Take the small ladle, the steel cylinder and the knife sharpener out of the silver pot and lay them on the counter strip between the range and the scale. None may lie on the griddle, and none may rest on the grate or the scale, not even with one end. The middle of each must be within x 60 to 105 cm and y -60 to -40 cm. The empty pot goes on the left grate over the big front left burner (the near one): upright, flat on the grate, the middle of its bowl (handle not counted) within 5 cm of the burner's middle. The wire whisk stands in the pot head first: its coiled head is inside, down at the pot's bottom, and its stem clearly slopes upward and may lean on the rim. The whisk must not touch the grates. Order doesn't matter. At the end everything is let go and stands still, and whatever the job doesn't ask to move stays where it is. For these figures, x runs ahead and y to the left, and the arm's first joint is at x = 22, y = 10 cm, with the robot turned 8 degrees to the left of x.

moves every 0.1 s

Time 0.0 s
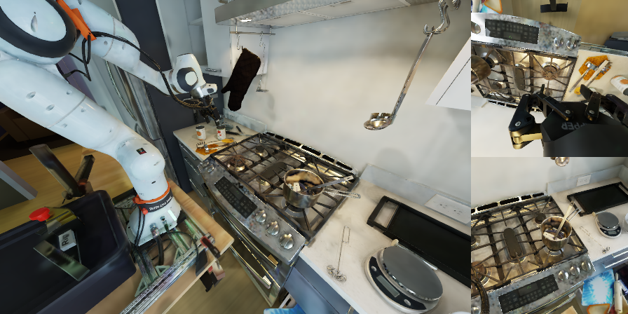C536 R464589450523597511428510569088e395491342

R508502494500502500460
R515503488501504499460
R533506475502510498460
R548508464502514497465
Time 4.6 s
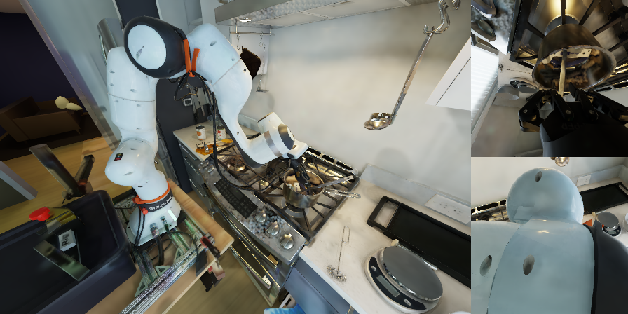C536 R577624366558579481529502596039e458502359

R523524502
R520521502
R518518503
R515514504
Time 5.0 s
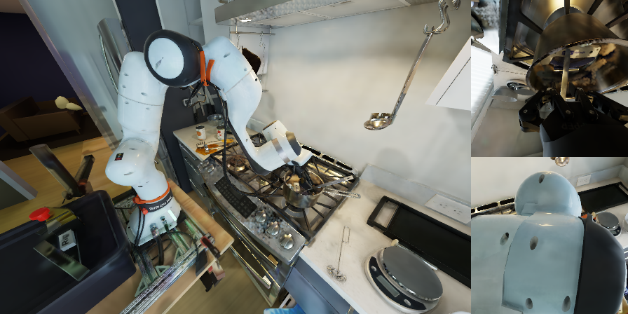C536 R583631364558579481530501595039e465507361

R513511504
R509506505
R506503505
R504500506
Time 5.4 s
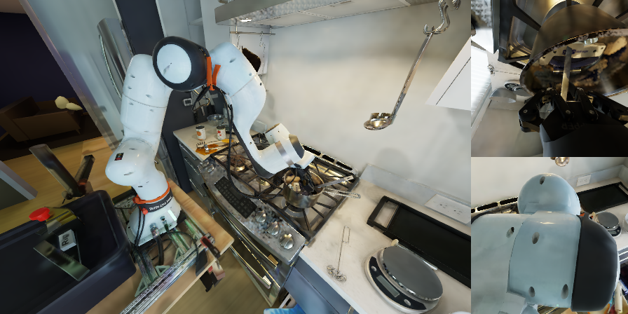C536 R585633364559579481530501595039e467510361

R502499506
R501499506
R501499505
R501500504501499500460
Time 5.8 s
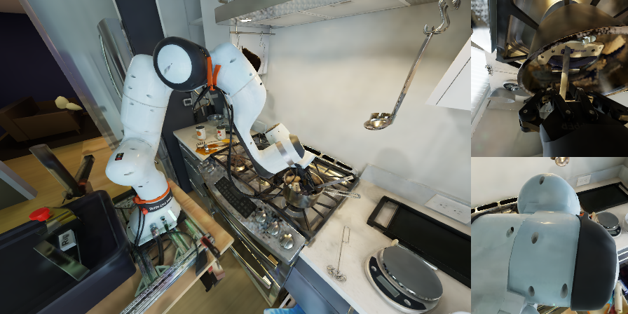C536 R585633365559579482529500596038e467510361

R500500503501499500460
R500501501500499500463
R500501500500500500472
R500501500500500500482
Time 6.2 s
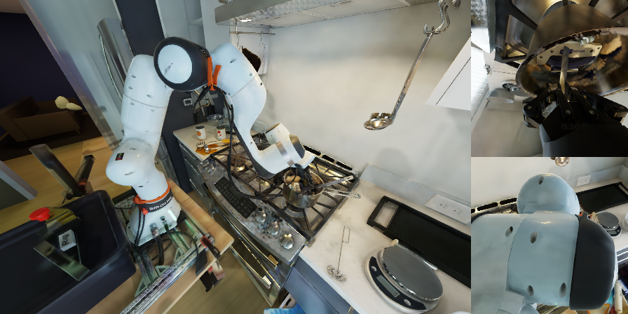C536 R585633365559579483528500596016e468510362

R500501500500500500483
R500501500500500500484
R500501500500500500484
R500492500
R499482500
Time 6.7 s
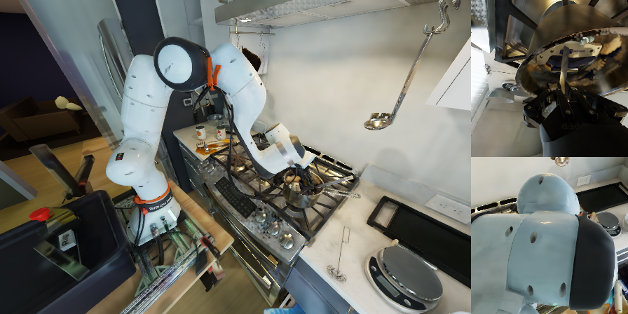C536 R585633366559579483528500596016e467510361

R499468500500500501490
R497455500500500503490
R496453498501500508490
R490461494501500512490
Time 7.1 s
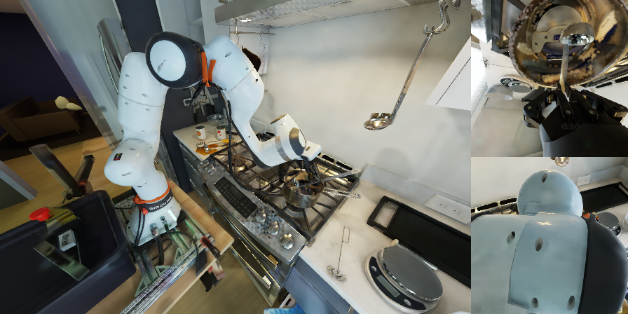C536 R590623367558580485529497596016e465507359

R487465491502500518490
R484476493502499517490
R487471493504497524490
R493465492506496531490
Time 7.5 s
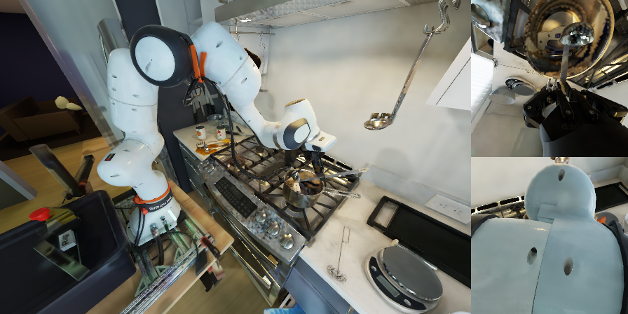C536 R589615364543589487531499595016e461504353

R501467483507491533490
R508472476507485530490
R514493460506476524490
R517512447505470519490
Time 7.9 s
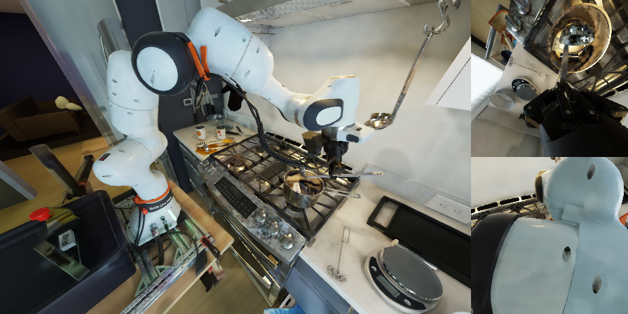C536 R592606353519598492519505598016e465507347

R520525437505466516490
R520529434505463514490
R518532444506464513490
R517534455507465512490
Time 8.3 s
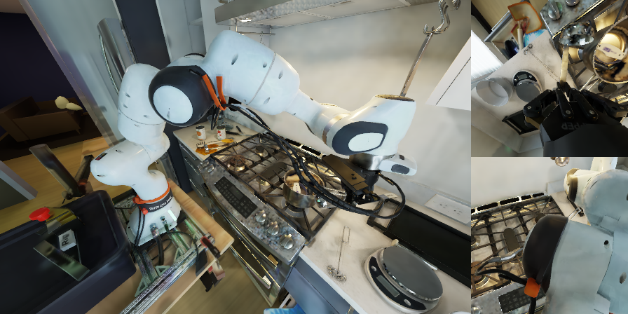C536 R597616329508600495485506599016e475519338

R512542478508469510490
R507549495508473508490
R501555509508473506490
R497556516507471505490
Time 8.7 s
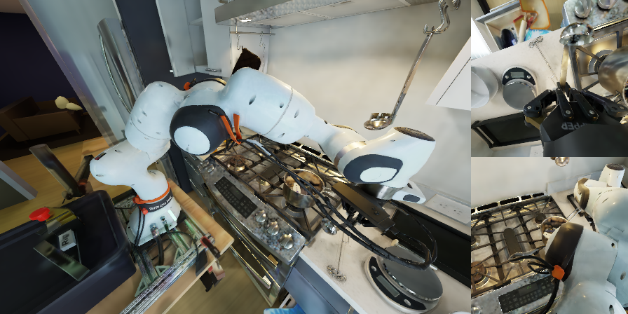C536 R598634324501600500460500592016e483532332

R495554517506468504490
R495552516505465502490
R497546513505471501490
R499540511505478500490
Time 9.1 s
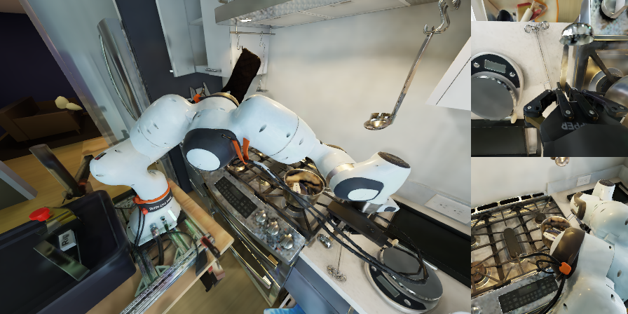C536 R596652327497600502436497576016e487541331

R501529508505486500490
R502521506504491499490
R504513505504494499490
R504508505503495499490
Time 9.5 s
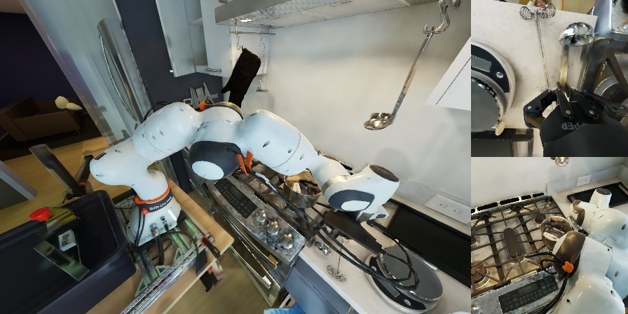C536 R596662327497600502431496572016e488546330

R503502505503496499490
R503499506503496500490
R502499506503496500490
R501499506503496500490
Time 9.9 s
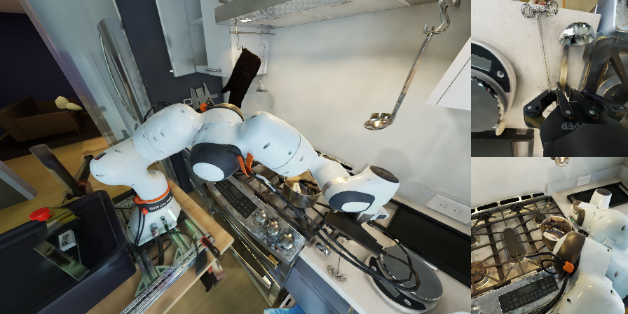C536 R596662327497600502430496572016e489547330

R500498507503497500514
R500498507503497500511
R500498506503497500511
R500498505503497500500
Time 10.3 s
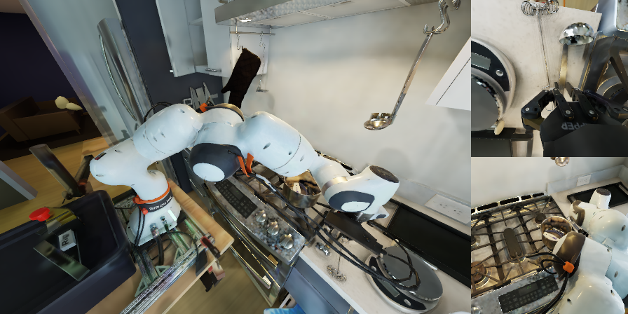C536 R597662328497600503429496571027e489547330

R500498504503498500500
R500498504
R499498503
R499498502
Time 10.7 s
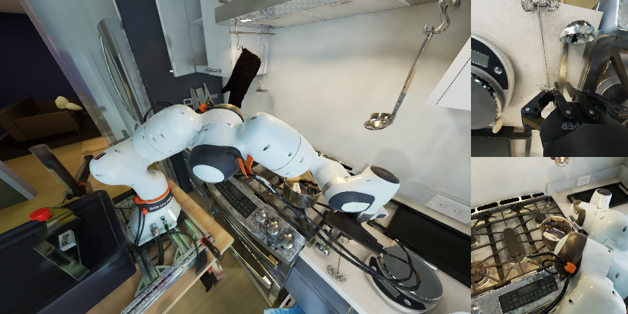C536 R597662328498600504428495569027e489547330

R499498501
R499498501
R499498501
R499498501
R499498501
R499498501
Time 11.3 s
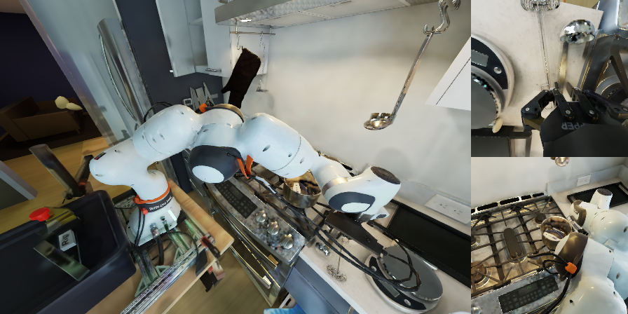C536 R597662329498600505428495569027e489547329

R498498500
R498499500
R498499500
R498489499
R499480499
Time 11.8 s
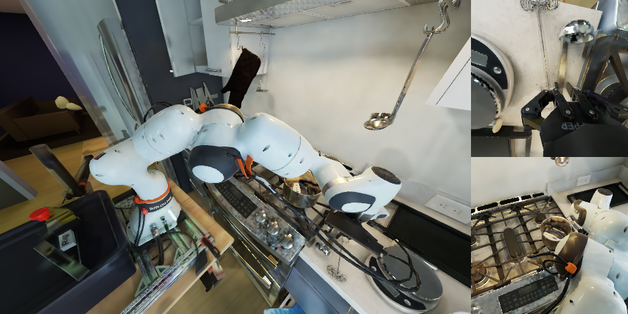C536 R597661329498600506428494570027e488547330

R499458499499499501500
R498440500499498500500
R494422503499494500508
R490413505499492500508
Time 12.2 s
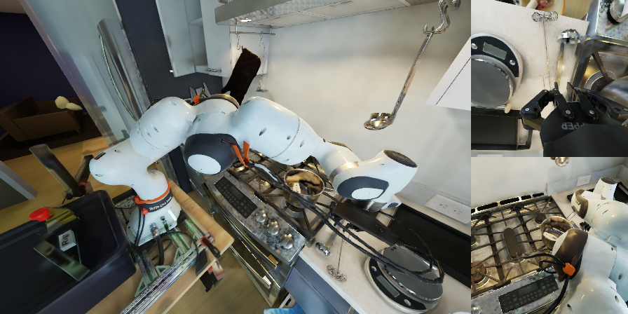C536 R599645329498600506426495567032e486540331

R483413511498489500507
R478417516498488500500
R469436528497486500500
R462453538497485500500
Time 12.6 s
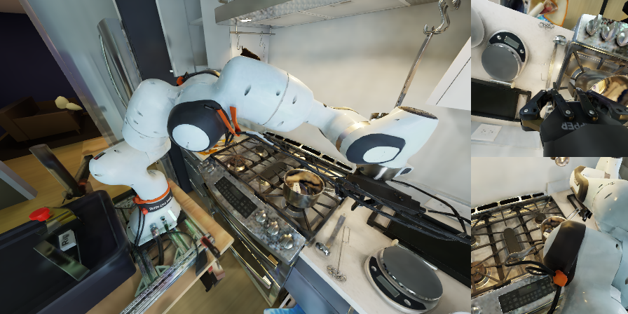C536 R596619335499600505418496557035e480527333

R453479552497483500500
R446498562497483500500
R446510563496483499500
R448515562496484498500
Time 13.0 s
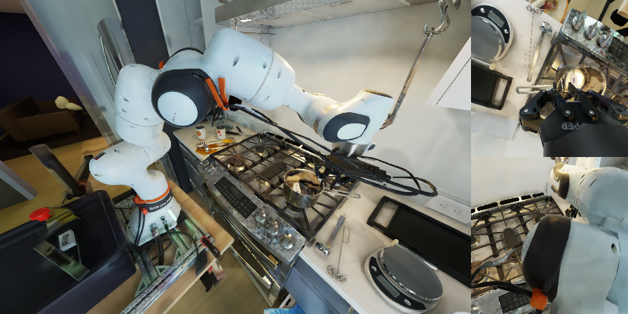C536 R584616356496600504409495541035e473516339

R455514551496487497500
R462511541496489496500
R472508525496492496500
R479505514497494496500
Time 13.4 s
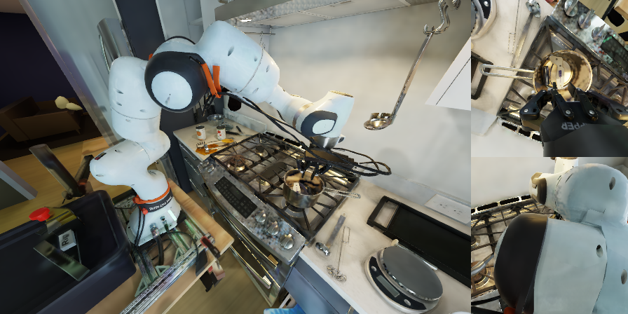C536 R574620371496600502405495531035e468510343

R487503504497496496500
R493502498498498496500
R496501496498499496500
R498501496498500496500
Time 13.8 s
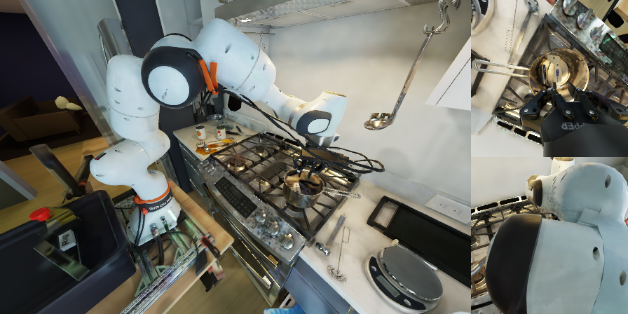C536 R572620372496600502404496529035e467509344

R498501495498500496500
R498501495498500496500
R498500495498500497500
R498500495
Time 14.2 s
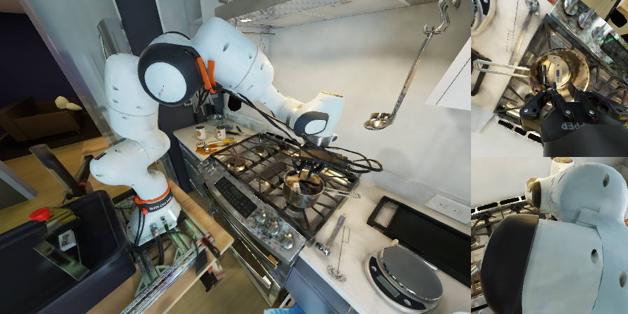C536 R572620372499600501404499528035e465508345

R499499496
R500500497
hold
hold
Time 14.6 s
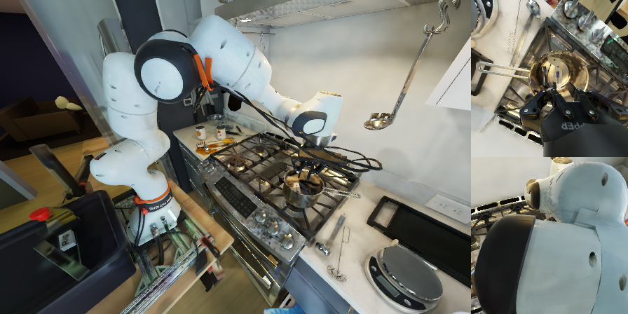C536 R572620371500600500404500528035e464507345

R502501501
R502501501
R502501501
R502501501
R502501501
R502501501
R502501501
R501509502
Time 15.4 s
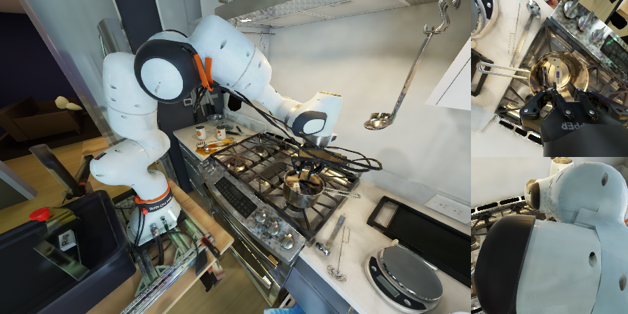C536 R572620371500600500404500528035e465507345

R501518502
R500535503500501500500
R499549503
R498554503
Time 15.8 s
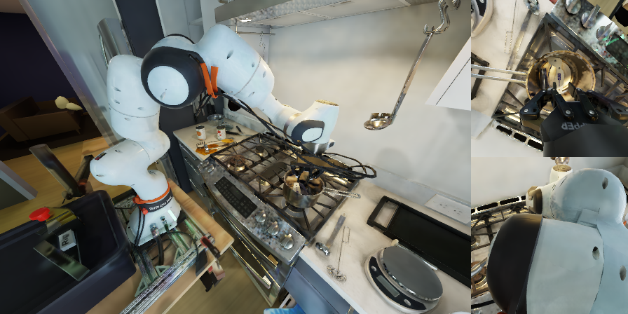C536 R572629370500600500404500529035e468510344

R498554504
R500544503
R501534503
R501526502
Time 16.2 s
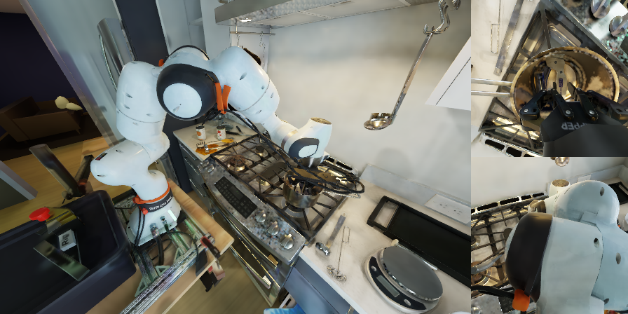C536 R571643371500600500404500529035e473515343

R502521502
R502517502
R502515502
R502510501
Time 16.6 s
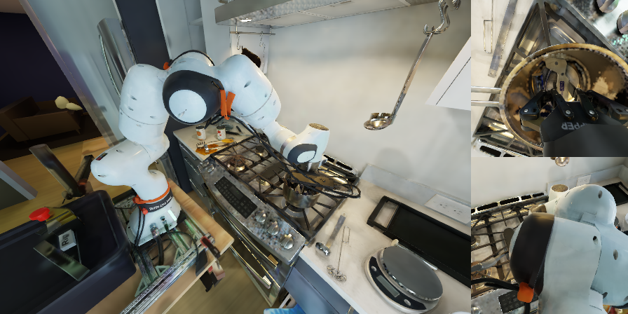C536 R571648371500600500404500529035e475517343

R502506501
R503503501
R503502501
R503502501
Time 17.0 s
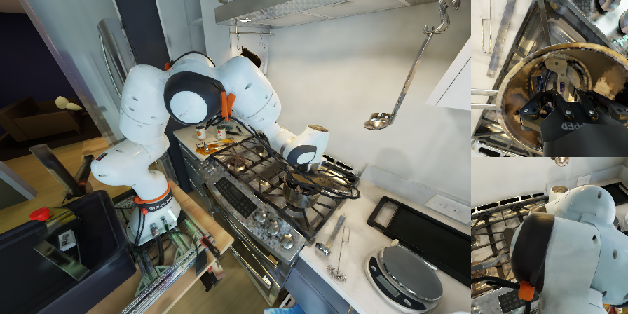C536 R571648371500600500404500529035e475518343

R502501501
R502501501500500500464
R502501501500500500464
R502501500500501500467
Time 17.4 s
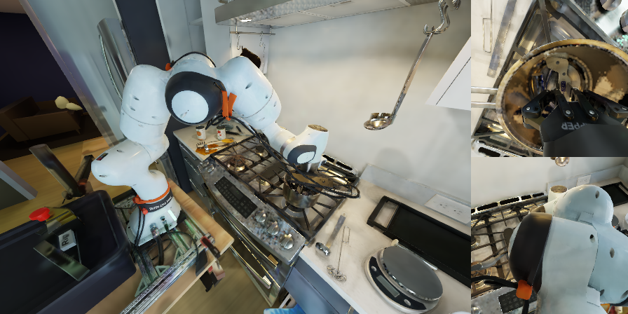C536 R571649371500600500404500529022e476518344

R501502500500501501476
R500502500500500501480
R499502500501500501480
R499502500500500501480
R498502500
R498502500
R498502500
R498502500
R498502500
R498502500
R498502500
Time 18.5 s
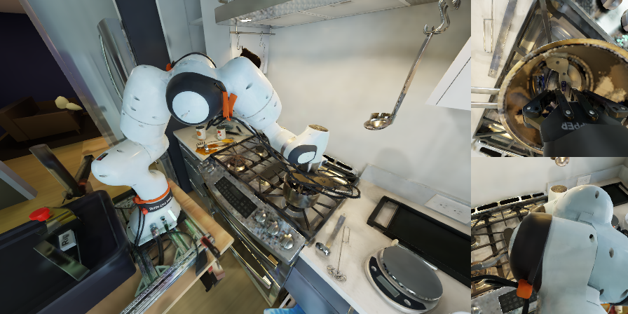C536 R572649371500600500405500530020e476518344

R498502500
R498502500
R498502500
R498492501
R499483501
R499461501
R499439502
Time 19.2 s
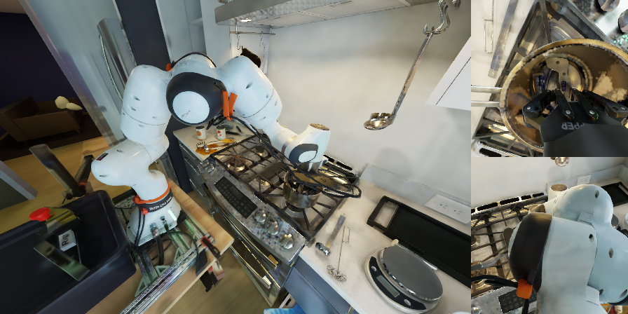C536 R572647371499600499405499530020e475517344

R499415502
R497399501
R494399498
R492406496
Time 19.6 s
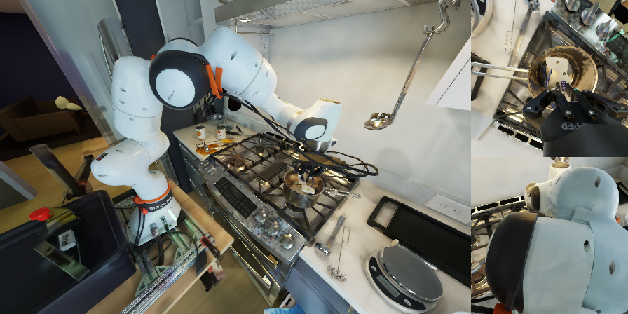C536 R574623372499600499405499531020e468510346

R493428487501497499490
R496446479501496499490
R502469459502494499490
R507485444502492499490
